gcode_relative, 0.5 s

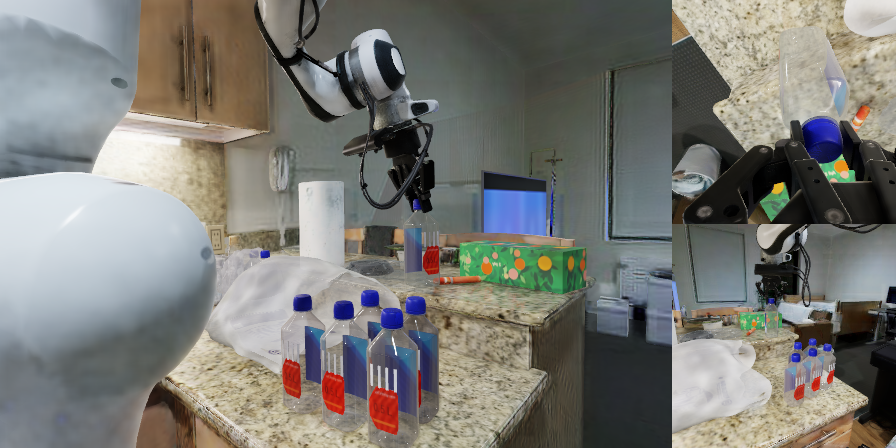R 662 43 206, 28 -18 -94, 53 85 -1, 31. Camera -57 -275 209, 80 60 -5, 60 -80 -2

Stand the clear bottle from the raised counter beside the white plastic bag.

G91 G1 X-40.5 Y39.4 Z-20.6 A-0.2 B-0.2 C-12.7 S0.0
